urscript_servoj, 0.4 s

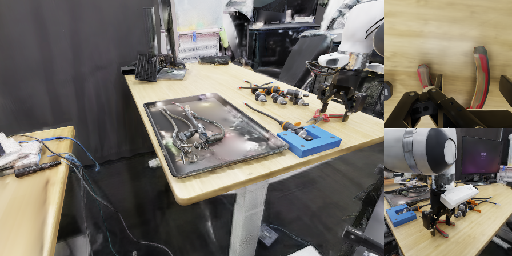R joints -107 45 65 -136 -66 135 -68, 385 -276 12, 1 0 -100, -96 28 -1, 75. Camera 206 534 346, 66 -58 -48, -67 -74 -3
servoj([-1.8739, 0.7935, 1.1400, -2.3738, -1.1560, 2.3607, -1.1873])
rq_move(41)

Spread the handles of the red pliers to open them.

servoj([-1.8994, 0.7744, 1.1528, -2.4009, -1.1463, 2.3621, -1.1803])
rq_move(40)
